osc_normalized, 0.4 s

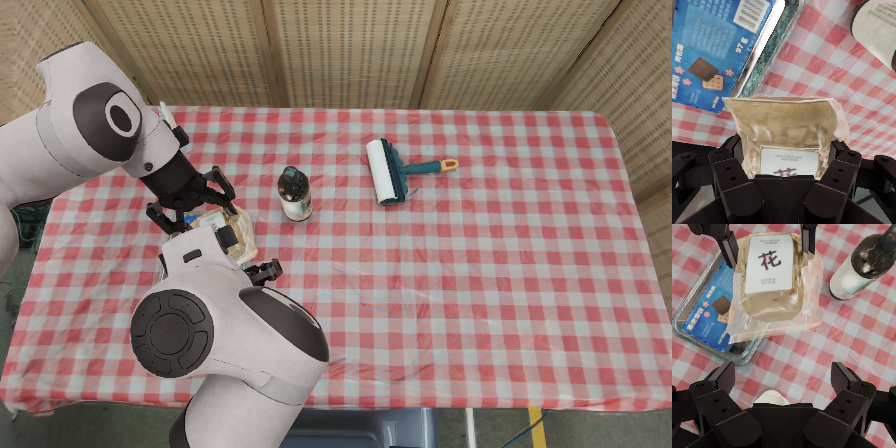R 369 135 231, 33 9 -94, 46 -89 7, 85. L 475 204 200, -36 -39 -85, 50 -85 18, 68. Camera 235 -27 863, 36 2 -93, 5 -100 0

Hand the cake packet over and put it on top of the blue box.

[-0.191, -0.062, -0.231, -0.016, 0.189, -0.095, -1.00, -0.006, 0.140, -0.114, 0.073, 0.004, -0.181, -0.59]
